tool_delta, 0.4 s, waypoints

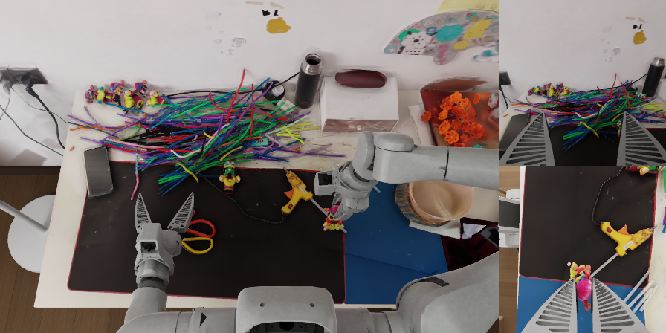R 217 1103 341, -8 99 -8, -3 7 100, 23. L -225 1038 360, -1 36 93, 100 1 1, 119. Camera 1256, -1 92 39, 100 1 0

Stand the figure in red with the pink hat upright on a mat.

R522350525505501524493 L500500500500500500499
